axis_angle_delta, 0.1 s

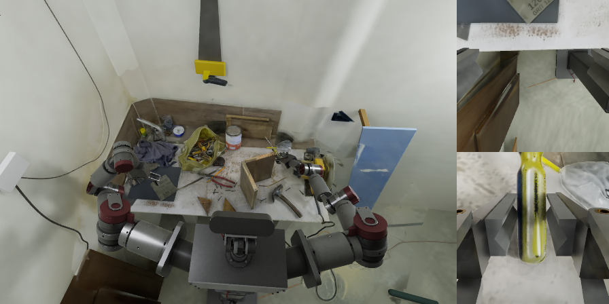R 684 -262 40, 66 22 -72, 52 -82 23, 24. L 321 461 300, 2 -1 -100, -3 -100 1, 82. Camera -183 17 1441, 53 4 -85, 6 -100 -1

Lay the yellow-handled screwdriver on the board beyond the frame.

right position: -0.2 0.1 -0.9; rotation: 0.26 0.82 -0.51 0.9; gripper: 0.9
left position: 0.0 0.0 0.0
